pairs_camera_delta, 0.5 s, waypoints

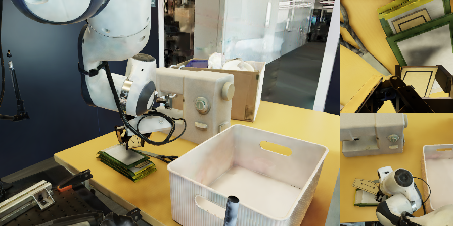R -126 114 903, -15 77 61, -91 13 -39, 53. Camera 493, 0 -94 -33

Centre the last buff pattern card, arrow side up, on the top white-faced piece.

position x=+0 y=+9 z=-31 rotation rx=+2.3 ry=-21.9 rz=-6.4 grip=-40
